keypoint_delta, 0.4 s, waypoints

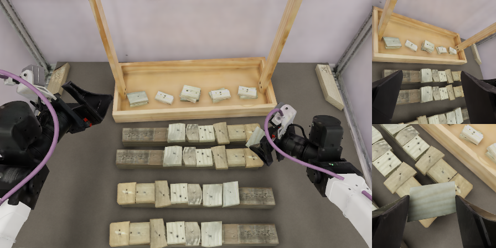R 206 719 373, -66 41 63, 67 -5 74, 66. L -216 539 377, 30 20 93, 81 -57 -14, 88. Camera 875, -1 86 51, 100 1 0

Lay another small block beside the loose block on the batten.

R508516460503504463425512417 L500500500500499500500499500
